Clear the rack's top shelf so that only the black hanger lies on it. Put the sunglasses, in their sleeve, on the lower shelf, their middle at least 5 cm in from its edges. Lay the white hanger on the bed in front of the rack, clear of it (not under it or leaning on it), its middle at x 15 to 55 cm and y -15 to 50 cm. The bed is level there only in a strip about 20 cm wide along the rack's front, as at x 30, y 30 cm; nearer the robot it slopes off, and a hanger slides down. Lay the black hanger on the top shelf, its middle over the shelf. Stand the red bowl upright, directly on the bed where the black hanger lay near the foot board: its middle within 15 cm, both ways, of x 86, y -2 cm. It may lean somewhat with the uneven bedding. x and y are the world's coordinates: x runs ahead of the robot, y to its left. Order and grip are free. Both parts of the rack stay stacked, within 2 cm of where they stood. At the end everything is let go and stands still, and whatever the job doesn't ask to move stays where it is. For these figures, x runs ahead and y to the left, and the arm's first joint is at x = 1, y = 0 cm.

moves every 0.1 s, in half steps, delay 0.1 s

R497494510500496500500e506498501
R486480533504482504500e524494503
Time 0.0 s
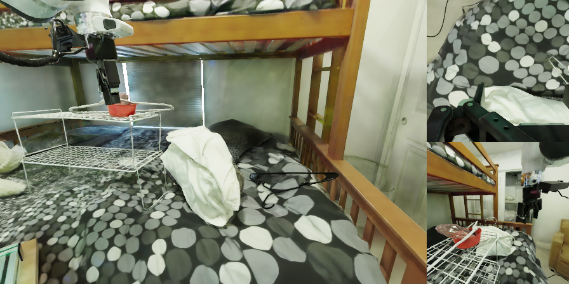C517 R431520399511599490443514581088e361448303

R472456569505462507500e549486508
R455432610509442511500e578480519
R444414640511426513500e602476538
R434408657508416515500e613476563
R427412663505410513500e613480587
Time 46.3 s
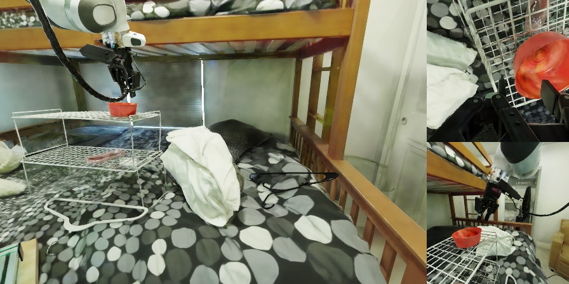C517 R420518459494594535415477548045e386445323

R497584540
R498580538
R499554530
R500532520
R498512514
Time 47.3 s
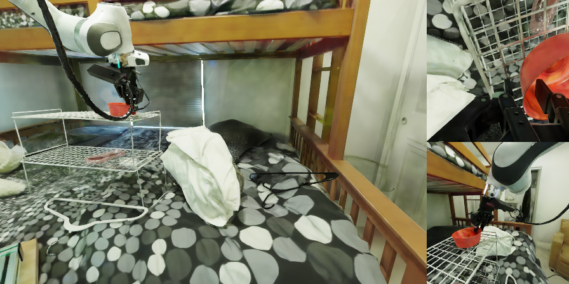C517 R420530465494593536415476547023e388446329

R500506500500500500477
R502504498500500500486
R504502498500500500494
R504502498500500500494
R502502498500500500494
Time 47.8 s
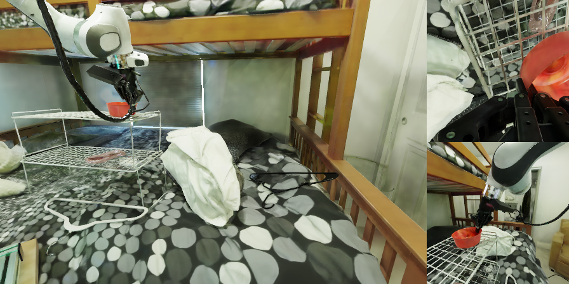C517 R419531465494593537415476547006e388446329

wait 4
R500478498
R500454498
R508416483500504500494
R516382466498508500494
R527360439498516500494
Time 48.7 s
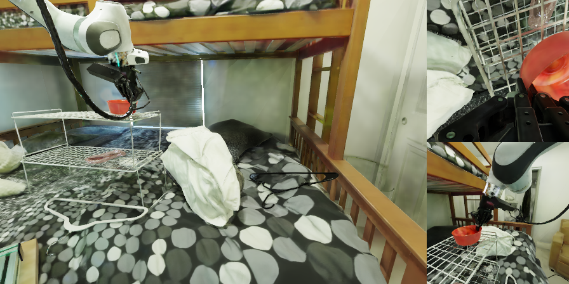C517 R421525465494592539415475547002e387445326

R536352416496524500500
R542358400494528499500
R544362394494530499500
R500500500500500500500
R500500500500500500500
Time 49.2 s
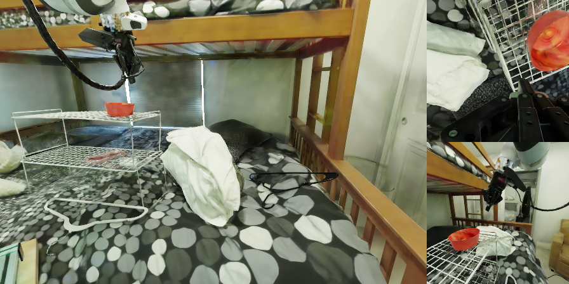C517 R427501452498591541421474555000e384444315

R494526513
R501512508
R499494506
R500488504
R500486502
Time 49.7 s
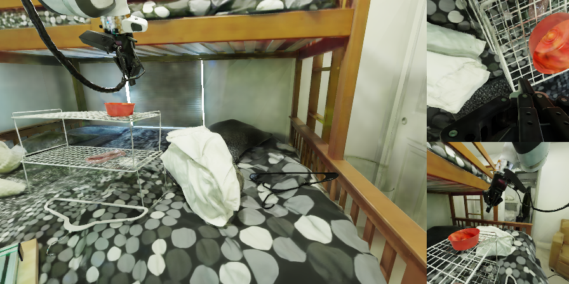C517 R427506454497592540420474554000e384444315

R500486502
R482508516498496500519
R465532528496492500519
R467534526494492499516
R462552536494490497526
R463564540494488497518
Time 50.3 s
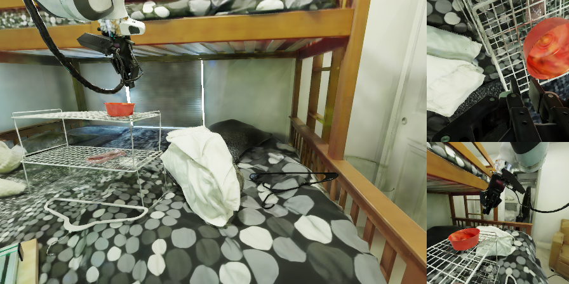C517 R422509456496592538418475552021e385444318

R467562539494488497517
R474568537494490497512
R482566532496494498505
R489550525
R494546519
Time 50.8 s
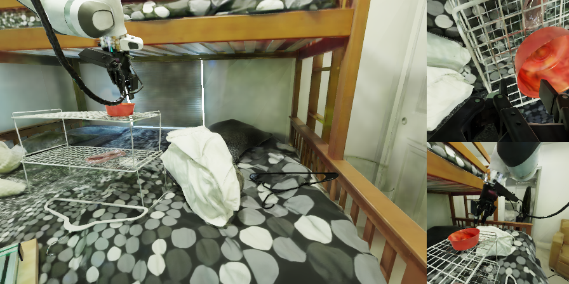C517 R417520463495593536416477549042e386445324

R494540515
R494538513
R495530509
R495528507
R495524506
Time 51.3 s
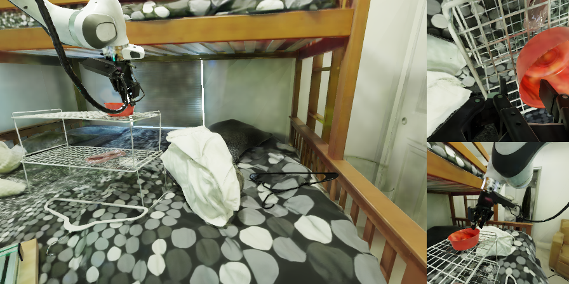C517 R417526465495593535416477549042e387446328

R495526506
R495526507
R495528507
R493526507
R493520505
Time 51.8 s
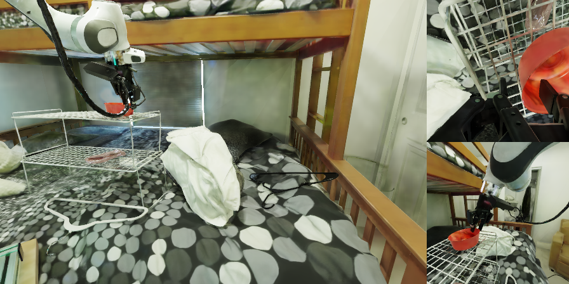C517 R417529466495593535416478549042e387446329

R494514503
R494510501500498500460
R496508502500498500460
R496508500500498500460
R496506500500498500470
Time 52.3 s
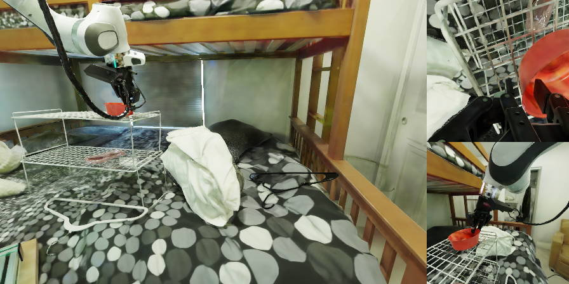C517 R416530467495593535415478548021e387446330

R498504500500500500479
R498500500500500500489
R500500500500500500494
R500500500500500500494
R500500500500500500494
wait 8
R500484500
R500466500
R503440494
R505414489500504502494
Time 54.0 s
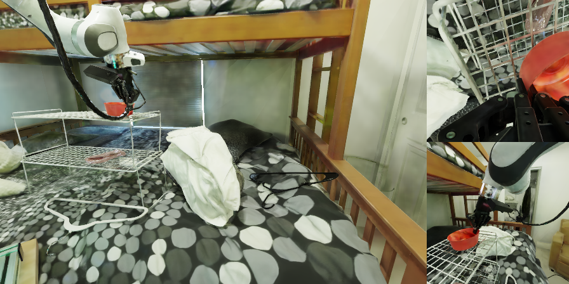C517 R416529467496593536415478547006e387446329

R516394464498510502494
R527384443496516502494
R537380424494520501494
R544382413494524499494
R547386407494526499494
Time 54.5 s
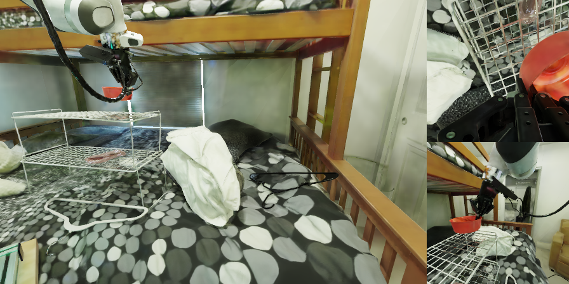C517 R419511461497593538418476552006e385445321

R547388405494526499494
R537422428494520499494
R526452451492514499494
R515480472492510499494
R514494483492508499494
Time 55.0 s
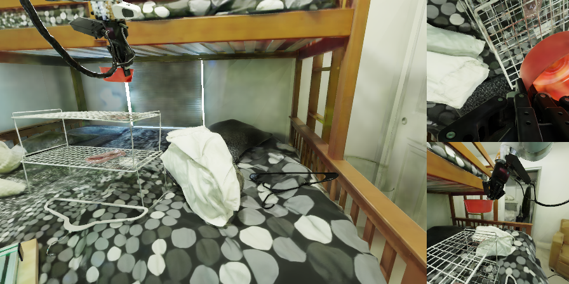C517 R423497451499592539423475559006e382444312

R514496487492508499494
R514496487492506497494
R511494489494506497494
R509492495
R506494499
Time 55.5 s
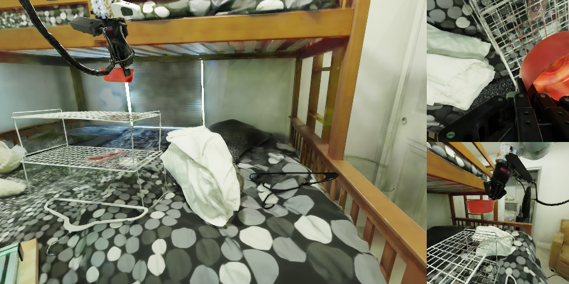C517 R425497449502593536425478562006e382444312

R504496500
hold
hold
hold
hold
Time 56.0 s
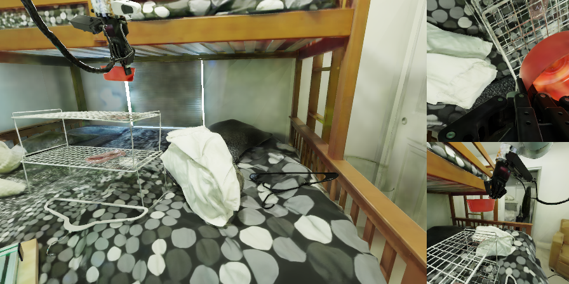C517 R425497449502594535425478562006e383444312

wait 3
R506502503e502500504
R529512511502498502494e508500519
R566528522e518500540
R615548533503498506494e533504566
R662570543507498509494e548508588
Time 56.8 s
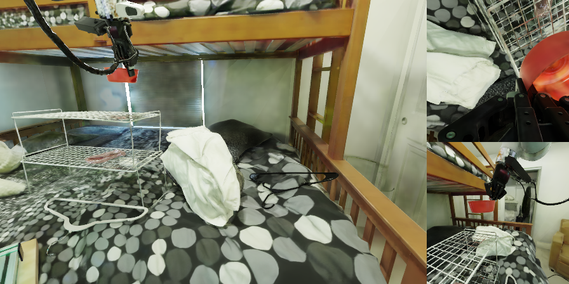C517 R432500449502594534426478563006e385445317

R708590546511498509494e568516607
R747610537515500506494e587526617
R684584529514500504494e568524588
R704594513514502500494e581532586
R731606490515504496494e598544580
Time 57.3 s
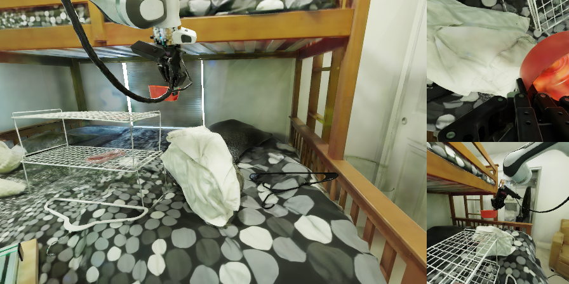C517 R471519451498593538428473564006e398448332

R781632454517508492494e622560576
R718604459515506494494e598550556
R731622432513508491494e611562549
R736634406514510487494e618574540
R679596432512508487494e588558526
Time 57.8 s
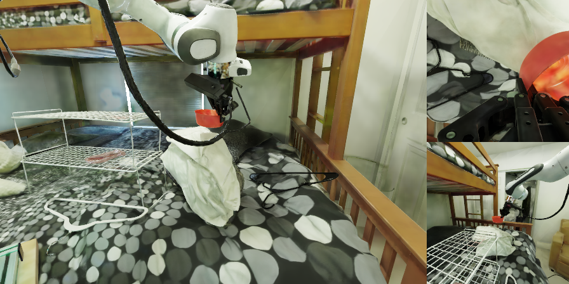C517 R515542437503590543431471567006e416457342

R698616392510510485494e601570518
R701628364508512483494e606578506
R653594397508510485494e578560503
R654608371504512484494e583568495
R645608364502512482494e580570489
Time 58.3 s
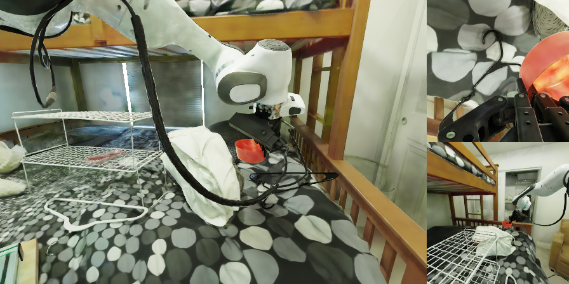C517 R547566412511589543435474571006e433469343

R638608355500512482494e576572485
R616596364500510484494e567566482
R586568403500506486494e548550485
R554532452501504488494e527530493
R531504490503502490494
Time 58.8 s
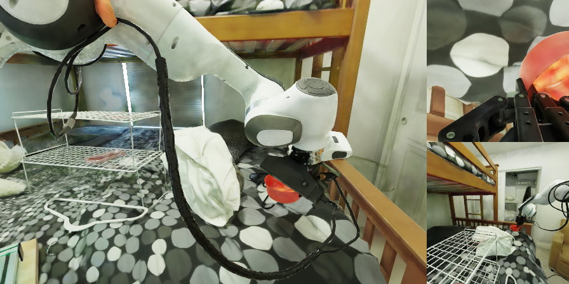C517 R564584388518589541438478575006e444479341

R519490506503502490494
R515486506503502490494
R512490503503502492494
R510494499503502492494
R506496499503502494494
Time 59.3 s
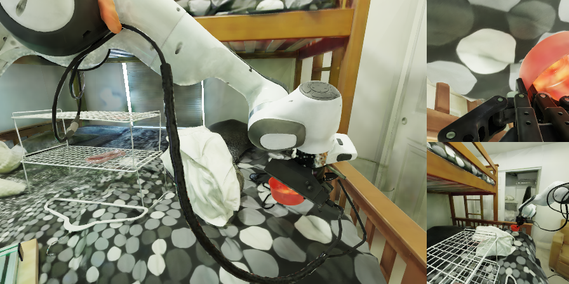C517 R566583389521588542437479575006e445481341

R502498496
R498502498
R496504498
R494504497
R494502499
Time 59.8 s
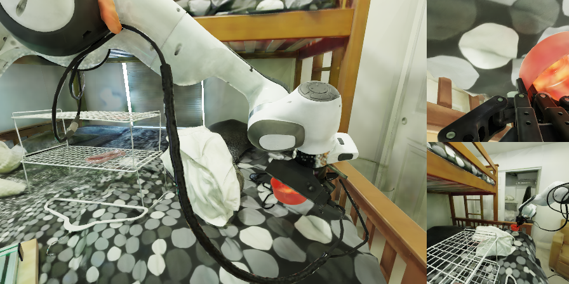C517 R567583389522588542437480575006e445481341

R496500500
R496498502
R498496502
R498496500
R498496500
R498496500
R489520507
R478544514
R469568521
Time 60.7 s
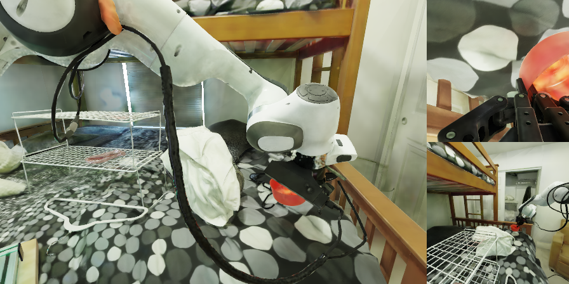C517 R566585389522588543437479575006e445481341

R465584524
R471580521
R480576516
R489568509
R497560506
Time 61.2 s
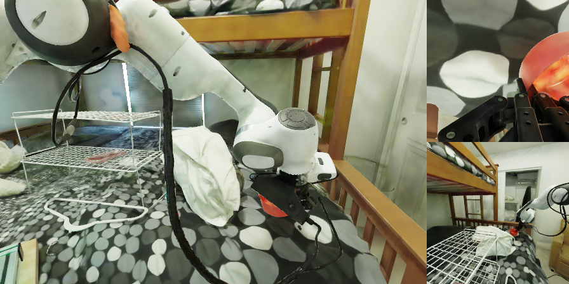C517 R559598393522588542438479575006e446483343

R502548504
R506540503
R508534503
R512530501
R514528502
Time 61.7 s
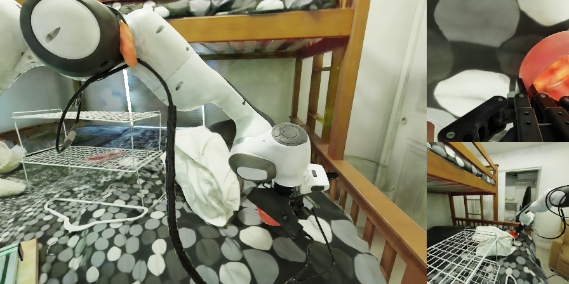C517 R557605394522588542438480575006e447486344

R514526502
R516526502
R518526502
R518522502
R520516504
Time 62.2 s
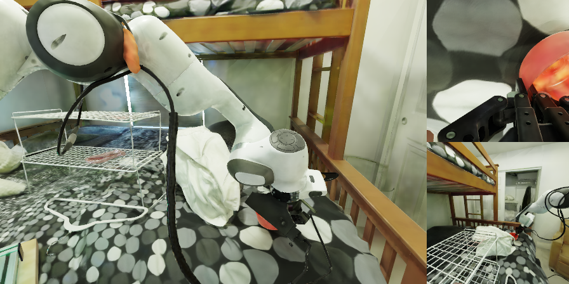C517 R557609393522589541438480576006e448488345

R522510505
R522506505
R524506505
R522506505
R520508504
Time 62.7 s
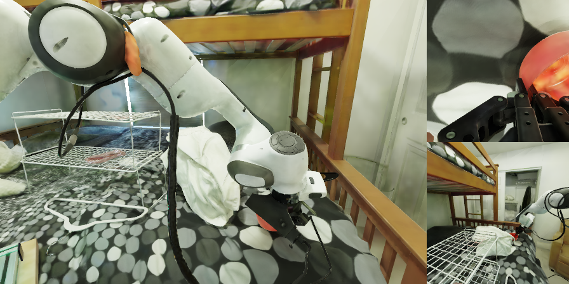C517 R558609394522588541438480576006e449489345

R514508502
R508506503
hold
R498498504
R496496502
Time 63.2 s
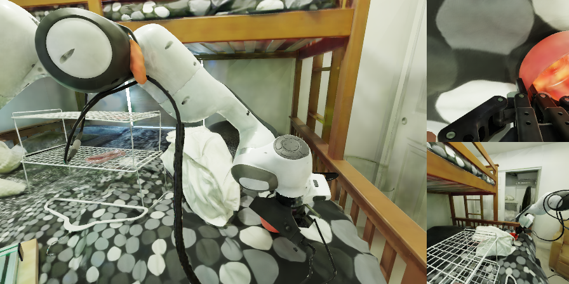C517 R560611394523588542438480576006e450491344

R494496499
R494496499
R494496499
R494496499
R494496499
R494496499
R494496499500500502530
R494494497500500502530
R494494497500500502528
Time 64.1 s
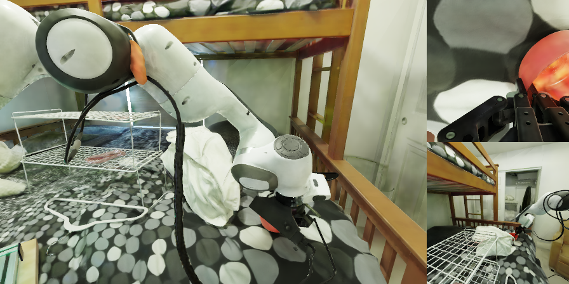C517 R560610394522588543437480575016e450491344

R494494495498500500519
R490476483498500500510
R483456472
R483426488496498502500
R485400510494494503500
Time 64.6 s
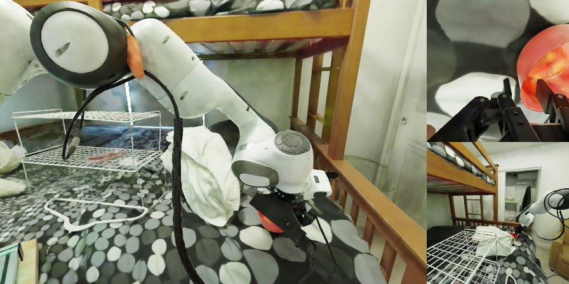C517 R560605394523587543437479575035e448488344

R483412542489490505500
R480438566487490505500
R481468576485492504500
R484500583486492502500
R490518583484490502500
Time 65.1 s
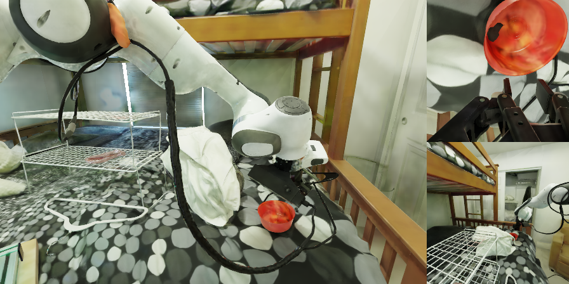C517 R556591405517589542432480570035e443483347

R494528584484490502500
R500534587484490502500
R504536589484490500500
R506536585484490500500
R513532564486492498500
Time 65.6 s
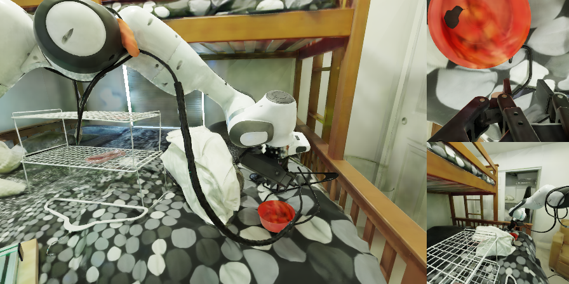C517 R551593422511592537426483565035e442487354

R516528554488494499500
R517526544488496499500
R516524540488496499500
R514524538490498497500
R514522536490498497500
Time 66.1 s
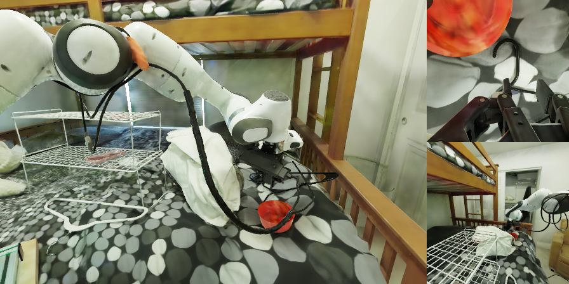C517 R550594430508594534423484562035e443494358

R512522532490498497500
R513522528490500497500
R513520524492500497500
R513522524492500497500
R512520521492500497500
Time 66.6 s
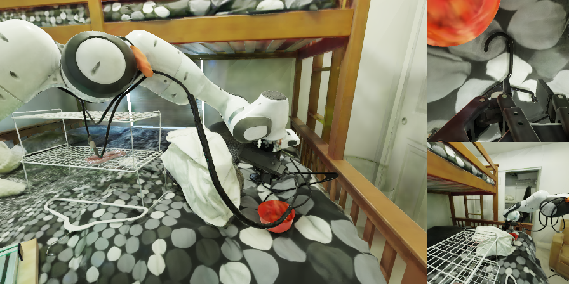C517 R549595435507594533421485560035e443497360

R512520516492500497500
R513518512492502497500
R513518508492502497500
R513518506493502495500
R514518504493504495500
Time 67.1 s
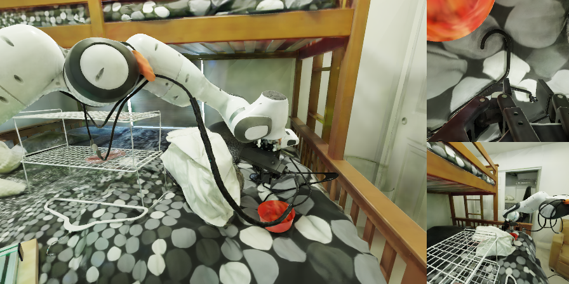C517 R549595436507594533421485559035e444499361

R512518503493504495500
R509516505494502497500
R507510505
R508504503
R506500501
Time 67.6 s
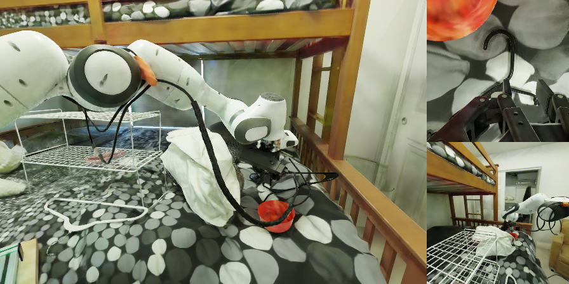C517 R550598437509595529421488561035e444502362

R502496498
R498496498
R496498498
R496498498
R496498498
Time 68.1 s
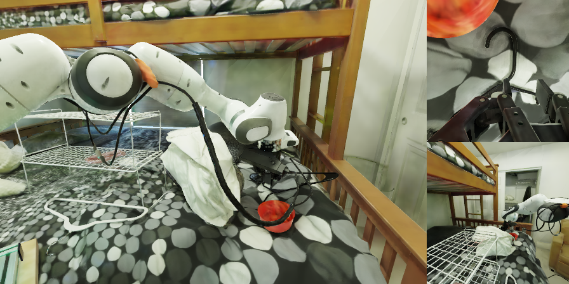C517 R551598437509595529421489561035e444504362

R496498498
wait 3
R499522506502500500491
R502546516502502498491
R505570527504502498483
R510582535504502496491
R518580540507502495492
R522562539507502493500
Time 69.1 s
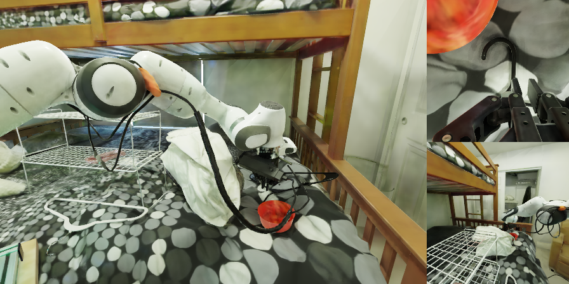C517 R549607438507596528422488561016e445509363

R524550535507502493500
R524538533507502493500
R525532531507502493500
R523528527507502495500
R521528525507502495500
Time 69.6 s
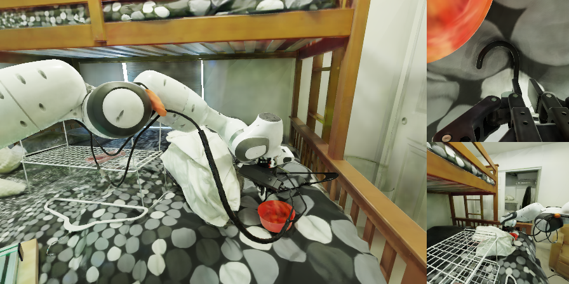C517 R550615441508596528422488561016e446518364

R520526520507502495500
R516520518506502497500
R514518518504500496500
R512518519504500496500
R510516517
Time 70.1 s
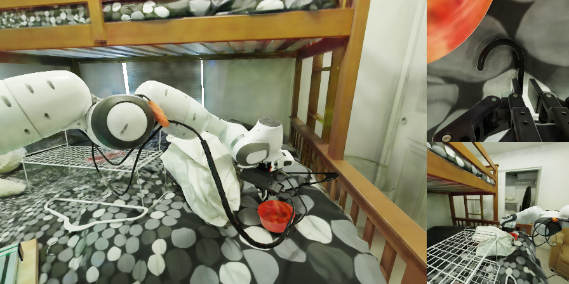C517 R552618443509595529422489561016e447523364

R508514515
R507510511
R507508509
R505506509
R505504507
